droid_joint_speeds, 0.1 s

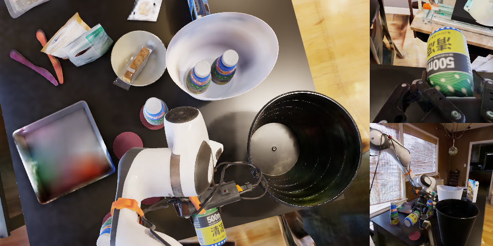R joints 20 20 -27 -122 -8 97 -20, 354 -107 164, -70 -19 -69, -27 96 1, 67. Camera 519 -25 1153, 8 -3 -100, -2 -100 3

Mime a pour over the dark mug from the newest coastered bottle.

[-0.19, -0.72, -0.04, -0.75, 0.00, 0.98, -0.47, 0.67]
